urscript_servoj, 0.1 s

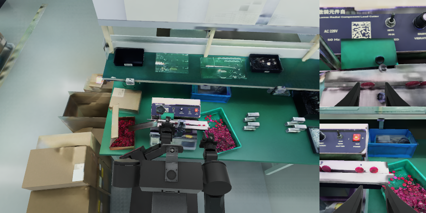R joints 21 9 -4 -132 -10 -2 38, 334 -236 313, 96 3 -29, 2 -100 -1, 29. L joints 21 -8 -62 109 -13 59 -75, 404 16 289, 84 -4 -54, -4 -100 1, 31. Camera -180 45 1502, 51 2 -86, 6 -100 1
servoj([0.3596, 0.1576, -0.0764, -2.2962, -0.1792, -0.0424, 0.6607]) # right
rq_move(182) # right
servoj([0.3712, -0.1330, -1.0814, 1.9033, -0.2331, 1.0240, -1.3055]) # left
rq_move(176) # left

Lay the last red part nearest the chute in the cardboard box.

rq_move(180) # right
servoj([0.3546, -0.1311, -1.0594, 1.8707, -0.2015, 1.0189, -1.2514]) # left
rq_move(173) # left
